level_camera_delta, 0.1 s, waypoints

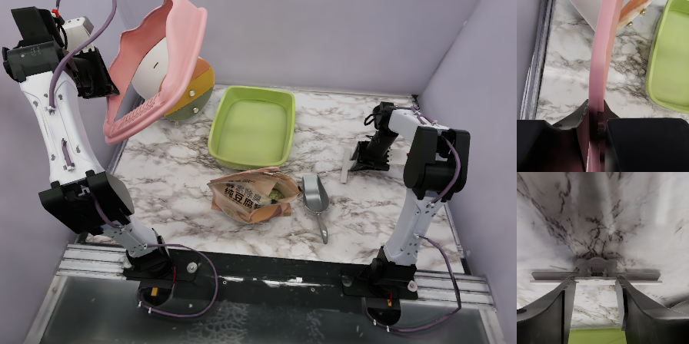R 348 800 544, -1 100 -1, -25 -2 -97, 44. L -356 484 549, 4 65 76, 98 -19 10, 9. Camera 827, 1 84 54, 100 -1 0

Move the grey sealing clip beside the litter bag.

R496454473501483500456 L500500500500499500491
